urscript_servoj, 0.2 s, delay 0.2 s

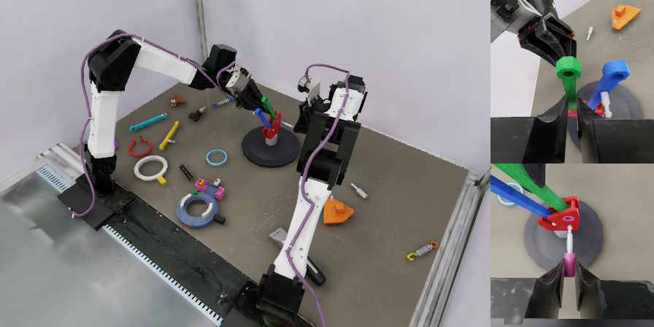R joints 13 137 125 -55 -57 -65, 480 -62 121, -1 87 -50, 100 0 -1, 13. L joints -17 112 76 11 64 55, 439 25 176, 12 -97 -19, -86 0 -50, 11. Camera -230 -399 776, 54 42 -73, 60 -80 -1
servoj([0.2342, 2.3980, 2.1761, -0.9681, -0.9953, -1.1373]) # right
rq_move(216) # right
servoj([-0.2937, 1.9587, 1.3196, 0.1904, 1.1111, 0.9557]) # left
rq_move(223) # left

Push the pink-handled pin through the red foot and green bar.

servoj([0.2490, 2.4020, 2.1866, -0.9644, -0.9833, -1.1178]) # right
rq_move(255) # right
servoj([-0.2934, 1.9619, 1.3330, 0.1760, 1.1178, 0.9638]) # left
rq_move(255) # left
